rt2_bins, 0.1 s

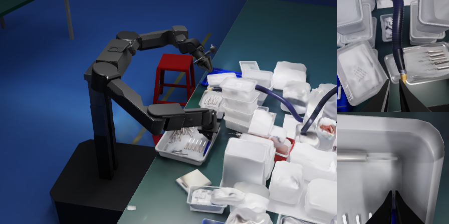R 644 -173 15, 12 20 -97, 98 -18 8, 5. L 598 164 226, 64 -19 -75, -28 -96 0, 15. Base. Camera 732 -1753 1248, -16 81 -56, 98 19 0

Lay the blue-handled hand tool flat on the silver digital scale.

0 127 127 128 128 128 128 207 128 128 128 128 128 128 217 128 128 128
